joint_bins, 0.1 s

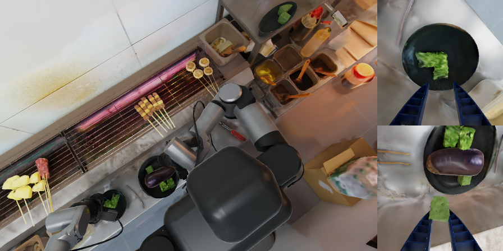R joints -76 -27 73 -123 128 -88 21, 263 68 150, 20 23 -95, 0 97 23, 24. L joints 98 117 64 -110 -87 -42 27, 245 444 86, -1 0 -100, -68 74 0, 42. Camera 140 24 1123, 18 -13 -98, -57 -82 0

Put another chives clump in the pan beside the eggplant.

127 146 133 150 133 129 136 31 128 128 128 128 128 128 128 107
